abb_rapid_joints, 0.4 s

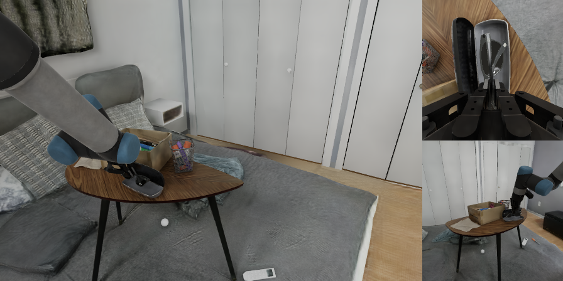R joints -189 -65 113 -160 -98 110, 636 3 82, 35 -20 -91, -79 47 -40, 6. Camera -159 -383 566, 91 12 -40, 13 -99 -1
MoveAbsJ [-188.6,-65.1,112.7,-160.2,-98.4,110.3], vmax, fine, tool0;
g_MoveTo 6.2;

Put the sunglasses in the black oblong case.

MoveAbsJ [-189.4,-65.4,114.3,-162.8,-98.3,107.9], vmax, fine, tool0;
g_MoveTo 0.0;
